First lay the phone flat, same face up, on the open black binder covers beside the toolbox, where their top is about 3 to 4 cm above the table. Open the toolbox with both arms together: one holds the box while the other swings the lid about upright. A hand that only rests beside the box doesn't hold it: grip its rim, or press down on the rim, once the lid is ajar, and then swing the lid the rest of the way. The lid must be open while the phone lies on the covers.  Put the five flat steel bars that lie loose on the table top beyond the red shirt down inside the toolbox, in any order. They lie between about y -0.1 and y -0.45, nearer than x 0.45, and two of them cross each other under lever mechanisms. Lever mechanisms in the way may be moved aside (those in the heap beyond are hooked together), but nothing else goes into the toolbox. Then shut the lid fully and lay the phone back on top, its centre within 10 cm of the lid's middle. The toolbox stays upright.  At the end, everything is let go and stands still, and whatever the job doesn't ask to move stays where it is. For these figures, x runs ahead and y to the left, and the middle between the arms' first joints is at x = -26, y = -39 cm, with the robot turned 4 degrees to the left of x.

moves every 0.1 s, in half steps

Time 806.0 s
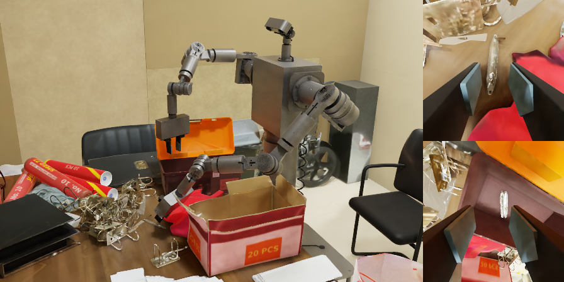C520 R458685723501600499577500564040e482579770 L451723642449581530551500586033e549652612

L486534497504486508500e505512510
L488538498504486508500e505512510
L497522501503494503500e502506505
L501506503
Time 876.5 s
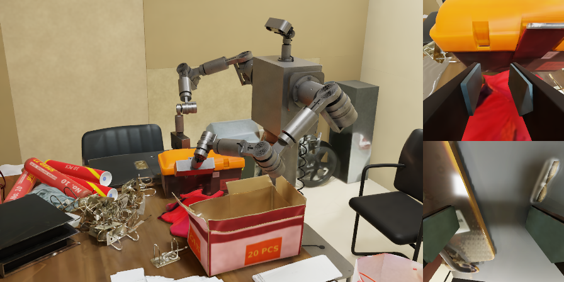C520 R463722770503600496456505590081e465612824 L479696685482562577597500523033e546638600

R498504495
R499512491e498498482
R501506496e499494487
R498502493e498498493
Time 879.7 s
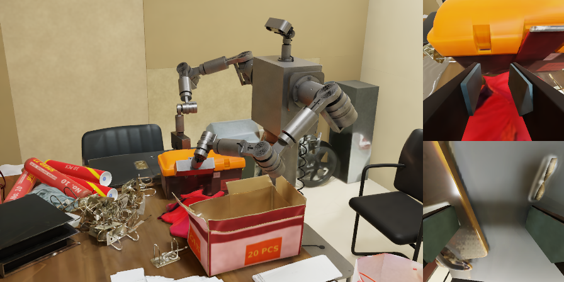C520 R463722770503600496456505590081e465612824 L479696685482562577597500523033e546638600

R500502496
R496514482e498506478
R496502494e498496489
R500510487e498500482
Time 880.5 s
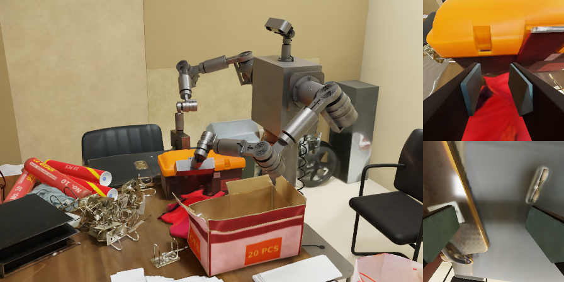C520 R463719769502600495455505589081e465609823 L479696685482562577597500523033e546638600

R498474499
R500472500
R500482500
R498494499e499486491
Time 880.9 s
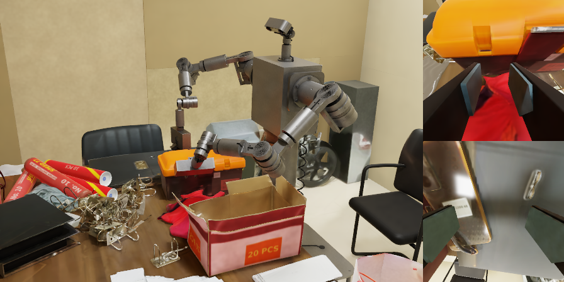C520 R463715769502600495455505589081e465605823 L479696685482562577597500523033e546638600

Re499490491
hold
hold
hold
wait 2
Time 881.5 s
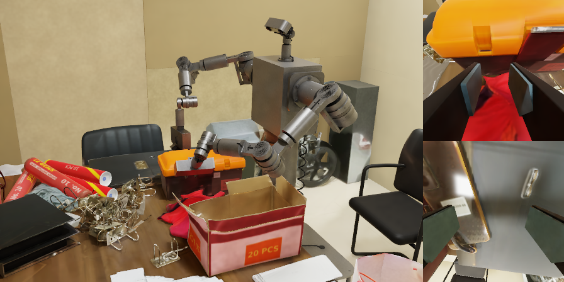C520 R463714769502600496455505589081e465604823 L479696685482562577597500523033e546638600

R500500500500500500460
R500500500500500500460
R500500500500500500460
R500500500500500500461
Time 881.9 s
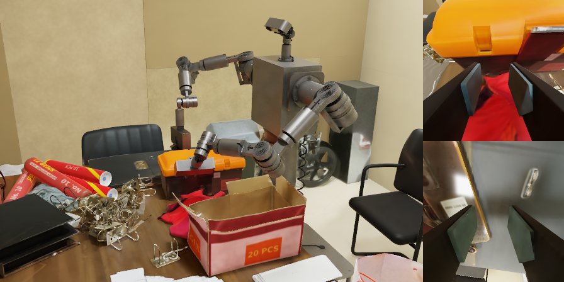C520 R463714769502600496455505589028e465604823 L479696685482562577597500523033e546638600

R500500500500500500473
R500500500500500500489
hold
hold
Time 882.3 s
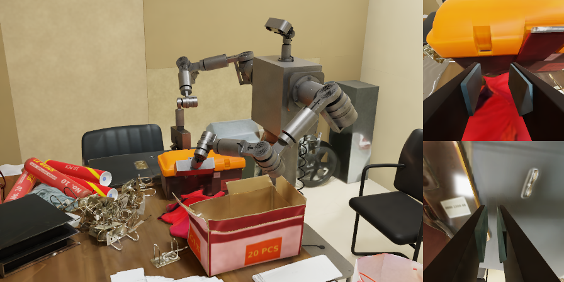C520 R463714769502600496455505589010e465604823 L479696685482562577597500523033e546638600

hold
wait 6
R500502500501504498500e499500497
R500504504501510496500e500500496
R500506506504516495500e498502493
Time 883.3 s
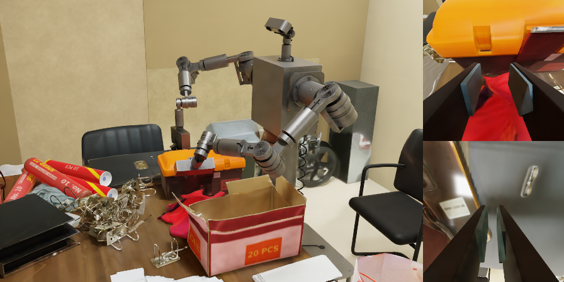C520 R463715770504600496460505591009e465604822 L479696685482562577597500523033e546638600

R497510507505524491500e500502489
R498512506504532489500e499502487
R499512504503538486500e499502487
R497510501504544484500e499502485
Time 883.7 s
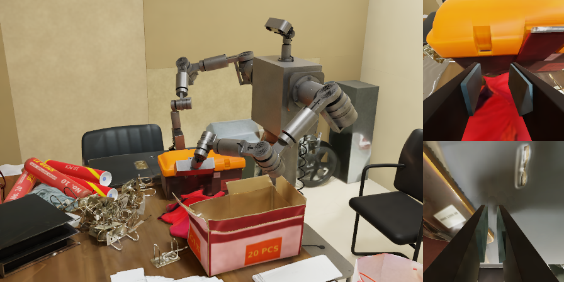C520 R463717772512599498485504599009e464605820 L479696685482562577597500523033e546638600

R496508492504550484500e498504482
R496506483502552484500e498504482
R494504476498554482500e499502480
R491500467496558483500e499502480
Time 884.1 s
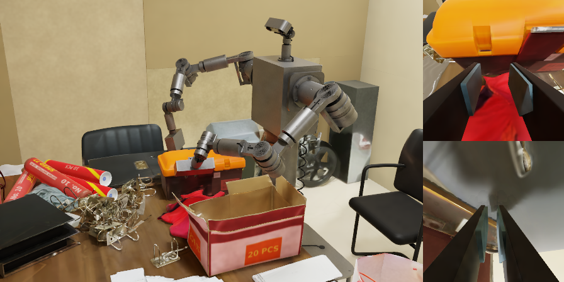C520 R462719767523597491526503597009e464605816 L479696685482562577597500523033e546638600

R486496458496558483500e501502481
R479494452494558483500e499504478
R475490446492556486500e501502481
R472486445490554486500e500502483
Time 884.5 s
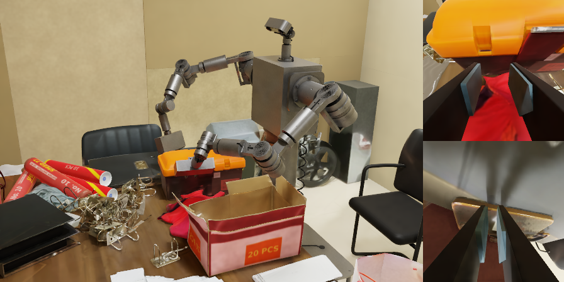C520 R458717757527593475565502576009e464606812 L479696685482562577597500523033e546638600

R468484443488550485500e500502483
R463482444488546487500e500502483
R466482449489540489500e501500485
R467482456490536492500e500500489
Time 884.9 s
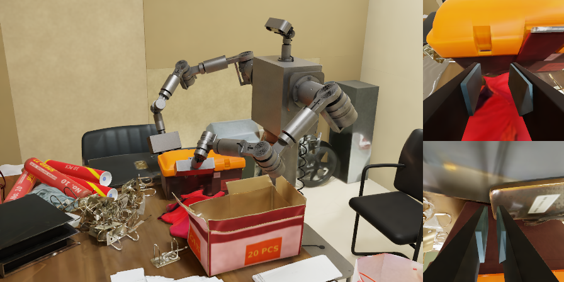C520 R450713746525588458586500551009e464606809 L479696685482562577597500523033e546638600

R471484464491528495500e501500492
R478486473493520495500e500500494
R487492484495512496500e500500496
R494496493e501500498
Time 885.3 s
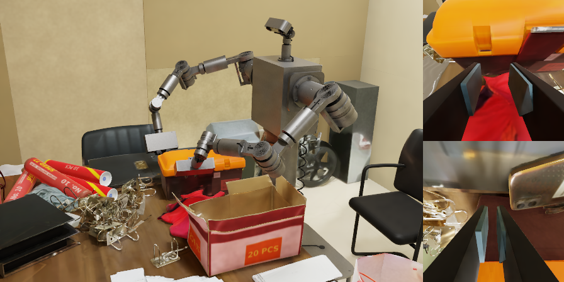C520 R446711741521585452592500539009e464606807 L479696685482562577597500523033e546638600

hold
hold
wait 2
R504512495
R509522493
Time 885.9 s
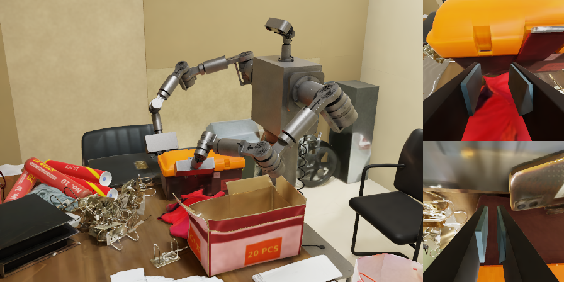C520 R447712741521585451592499539009e464608807 L479696685482562577597500523033e546638600

R512526492
R507520494
R508520495
R509522493
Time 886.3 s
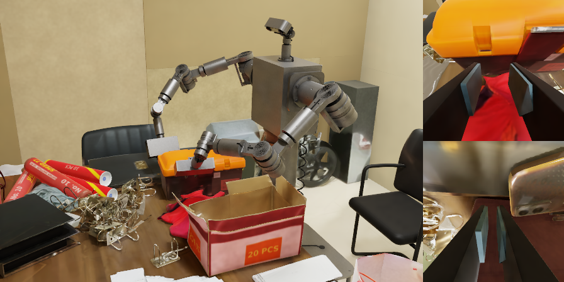C520 R448717739521585451592499539009e465611805 L479696685482562577597500523033e546638600

R509524493
R514518497
R519516501
R521508506
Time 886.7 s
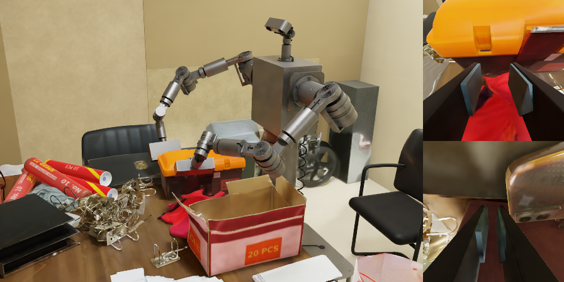C520 R452721738521585451592500540009e465613805 L479696685482562577597500523033e546638600

R524502509
R514500507
R513500505
R519500507
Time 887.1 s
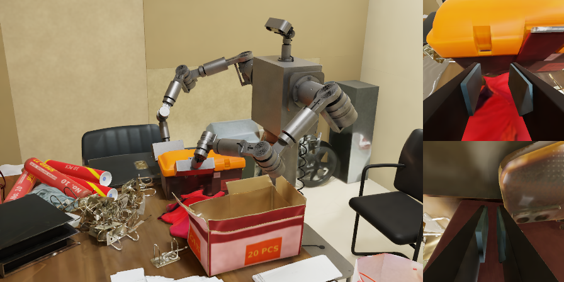C520 R455721739520585451592501539009e465612806 L479696685482562577597500523033e546638600

R515500506
R515500506
R515500506
R515500506
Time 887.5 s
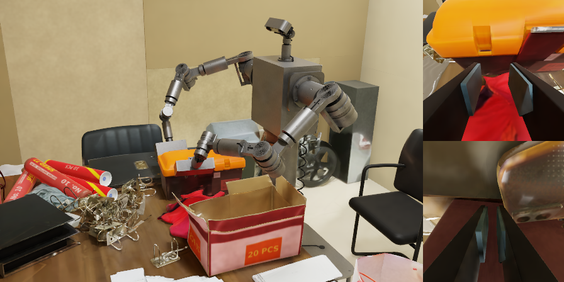C520 R458721740521585451592501539009e464610808 L479696685482562577597500523033e546638600

R511498504e499500515
R509498503e499502515
R511500504
R509500503
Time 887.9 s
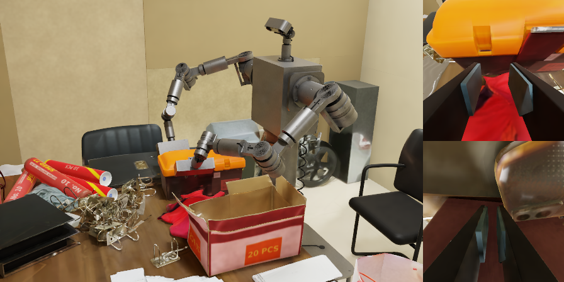C520 R461721741521584451592500539009e464610810 L479696685482562577597500523033e546638600

R509500503
R507500503
R507500503
R506500502
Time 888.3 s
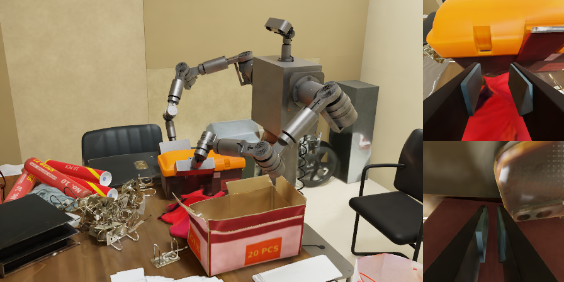C520 R462721741521585451592500539009e464609811 L479696685482562577597500523033e546638600

R506500502
R504500501
R504500501
R504500501
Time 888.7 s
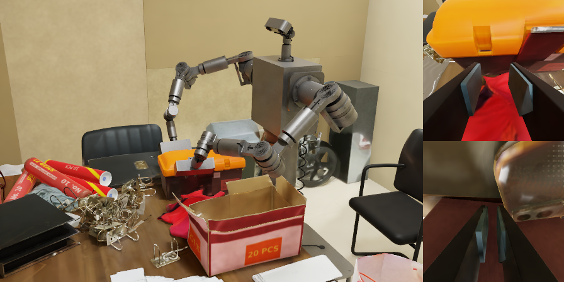C520 R463721742521585451592500539009e464609811 L479696685482562577597500523033e546638600

R506500502
R506500502
R504500501
R504500501
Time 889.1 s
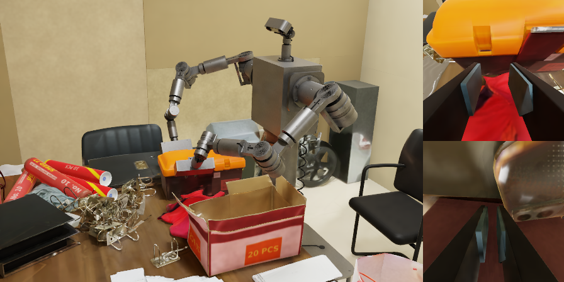C520 R464721742521585451592501539009e464609811 L479696685482562577597500523033e546638600

R504500501
R506500502
R506500502
hold
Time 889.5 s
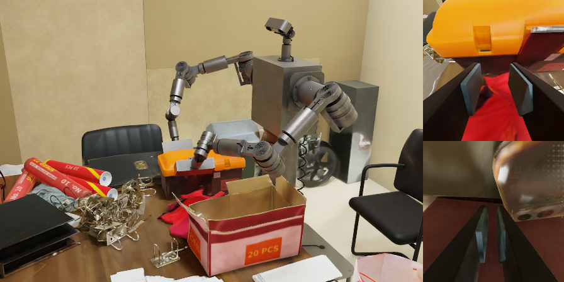C520 R465721742521585451592501539009e464608812 L479696685482562577597500523033e546638600

hold
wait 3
R510500508
R517500517
R513500516
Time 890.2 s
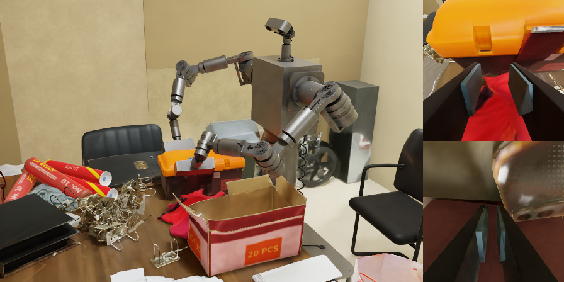C520 R468721745521585451592500539009e464607813 L479696685482562577597500523033e546638600

R508500518
R507500522
R508500520
R504500517
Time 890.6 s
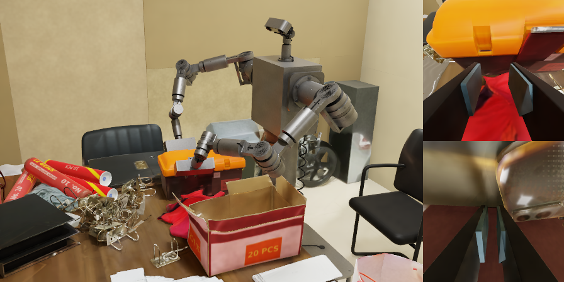C520 R469721748521585451592500539009e464607816 L479696685482562577597500523033e546638600

R502500518
R502500518
R501500515
R500500513
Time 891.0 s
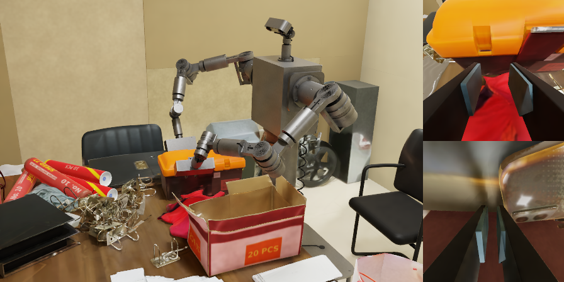C520 R469721751521584451592500538009e464606819 L479696685482562577597500523033e546638600

R501500513
R502500511
R501500509
R501500509
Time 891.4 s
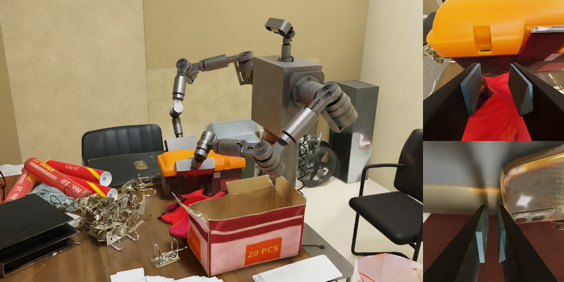C520 R469721754521584451592500538009e465606821 L479696685482562577597500523033e546638600

R499500508
R500500506
R500500506
R500500506
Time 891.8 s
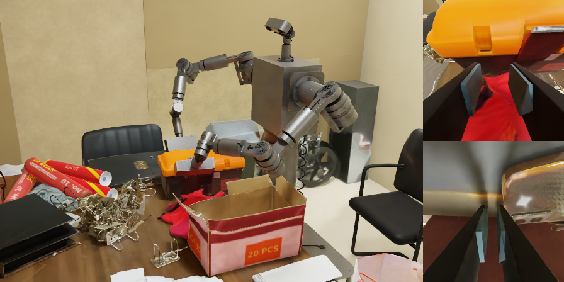C520 R469721755520585451592500538009e465606822 L479696685482562577597500523033e546638600

R500500506
R500500504
R500500504
R502500505
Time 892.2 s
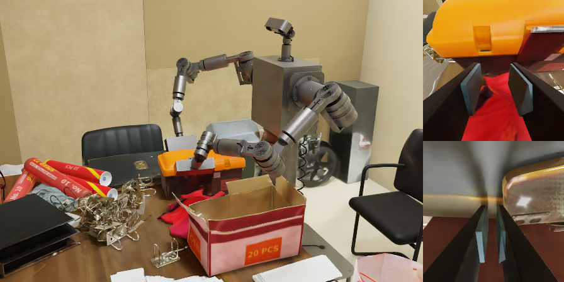C520 R469721757520585451592500538009e465606823 L479696685482562577597500523033e546638600

R502500507
R500500504
R500500504
R500500504
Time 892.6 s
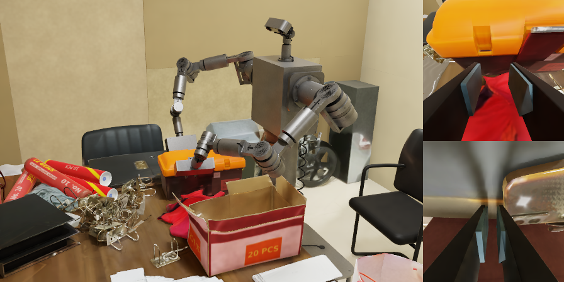C520 R469721758520585451592500538009e465606824 L479696685482562577597500523033e546638600

R500500504
R500500504
R500500504
hold
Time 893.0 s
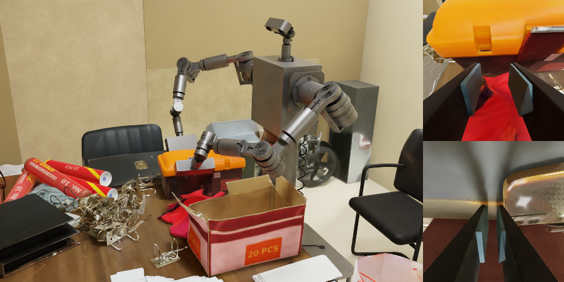C520 R469721758520585451592500538009e465605825 L479696685482562577597500523033e546638600

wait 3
R500500489
R500500477
R500500472
R499500474
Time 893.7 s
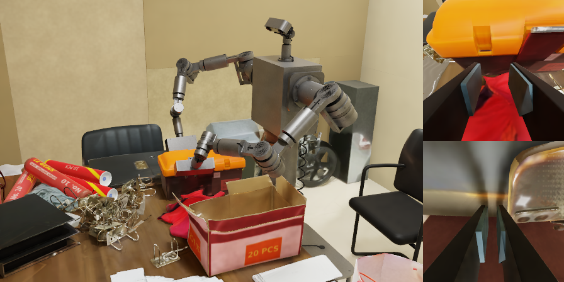C520 R470721755521585451592500539009e465606822 L479696685482562577597500523033e546638600

R505500476
R509500476
R510500472
R510500474
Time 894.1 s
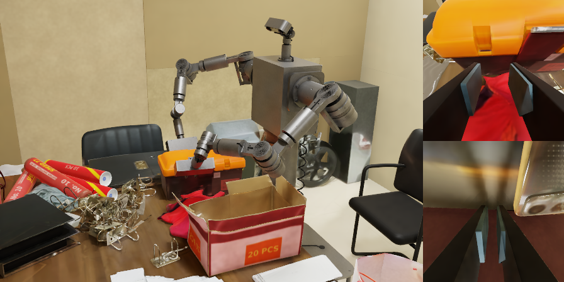C520 R472721750521585451592499539009e464606817 L479696685482562577597500523033e546638600

R510500478
R518500487
R525500495
R526500499
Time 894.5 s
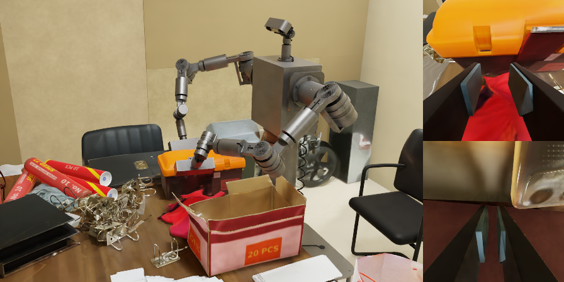C520 R475721747521585451592500539009e464605814 L479696685482562577597500523033e546638600

R528500500
R520500499
R520500503
R522500508
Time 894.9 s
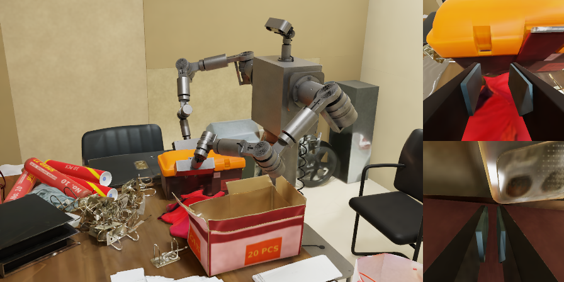C520 R480721748521585451592500539009e464604813 L479696685482562577597500523033e546638600

R524500509
R521498508
R519500507
R513500505
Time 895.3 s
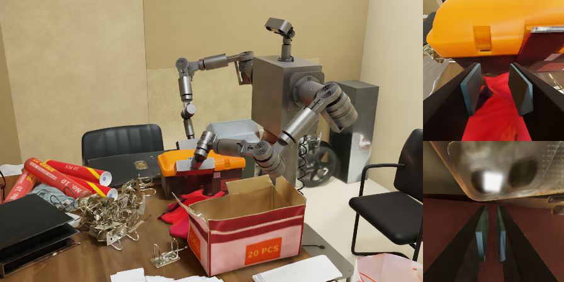C520 R485721749521585451592499539009e464604813 L479696685482562577597500523033e546638600

R505500508
R501500513
R501500515
R500500513
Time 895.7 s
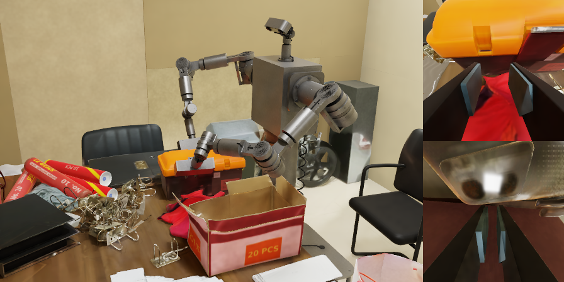C520 R485721751521585451592499539009e464603814 L479696685482562577597500523033e546638600

R498500510
R497500509
R497500509
R497500509
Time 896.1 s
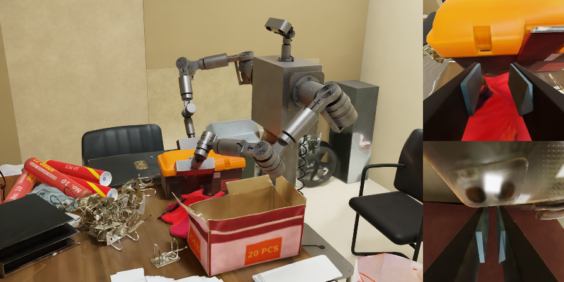C520 R484720753521584451592500539009e465603816 L479696685482562577597500523033e546638600

R497500507
R497500507
R500500504
R499500504
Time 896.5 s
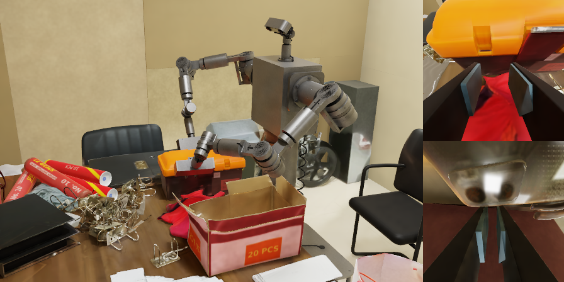C520 R484720754521584450592500539009e465603818 L479696685482562577597500523033e546638600

R498500506
R500500506
R498500506
R498500506
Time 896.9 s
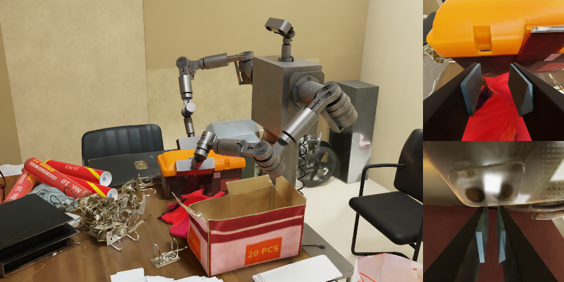C520 R484720755521584450592500539009e465603819 L479696685482562577597500523033e546638600

R498500506
R498502506
R499502504
R498500506
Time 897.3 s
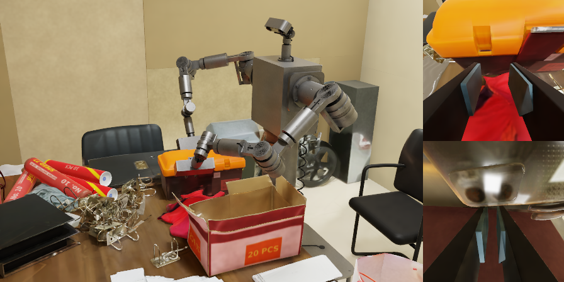C520 R484720755521584450592500539009e465603820 L479696685482562577597500523033e546638600

R500500506
R500502506
R499500504
hold
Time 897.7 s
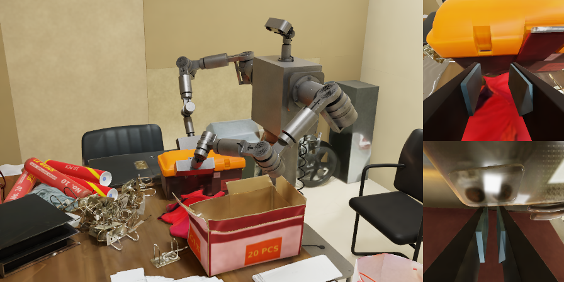C520 R484720756521584450592500539009e465603820 L479696685482562577597500523033e546638600

hold
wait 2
R500502500506500502500
R500502500511500504500
R500502500513500505500
